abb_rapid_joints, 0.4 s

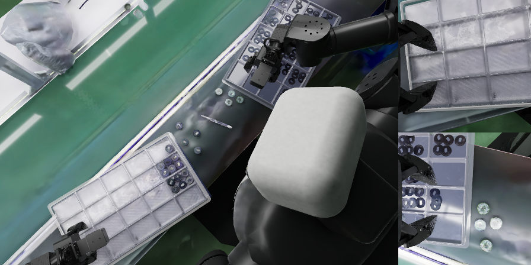R joints -7 -78 38 -132 22 32 69, 286 -324 12, 1 1 -100, 96 29 1, 71. L joints 50 77 31 -99 -19 -15 -66, 298 523 25, 1 0 -100, -94 35 -1, 73. Camera 182 118 921, 12 -13 -98, -72 -70 1
T_ROB_R: MoveAbsJ [-6.5,-78.3,37.5,-132.4,21.6,32.4,69.3], vmax, fine, tool0;
T_ROB_R: g_MoveTo 71.2;
T_ROB_L: MoveAbsJ [50.0,77.4,31.2,-99.1,-19.2,-14.6,-65.9], vmax, fine, tool0;
T_ROB_L: g_MoveTo 72.7;

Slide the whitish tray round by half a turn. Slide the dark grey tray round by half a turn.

T_ROB_R: MoveAbsJ [0.4,-97.0,38.6,-133.4,17.3,14.2,52.8], vmax, fine, tool0;
T_ROB_R: g_MoveTo 54.6;
T_ROB_L: MoveAbsJ [54.0,100.2,22.9,-81.3,-14.2,-31.2,-47.3], vmax, fine, tool0;
T_ROB_L: g_MoveTo 55.3;
